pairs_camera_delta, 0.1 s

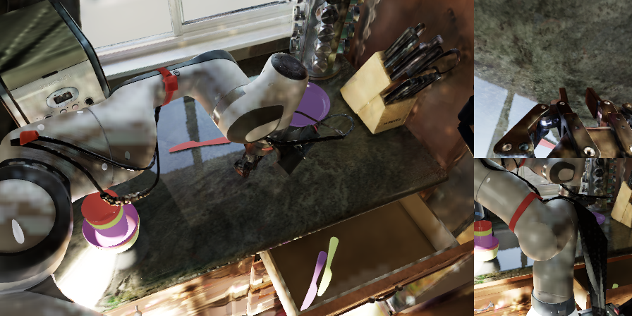R 28 28 916, -18 54 83, -60 61 -52, 30. Camera 1007, 0 -60 -80

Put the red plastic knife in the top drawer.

position x=-36 y=-36 z=+18 rotation rx=+0.4 ry=-8.0 rz=-12.1 grip=-1
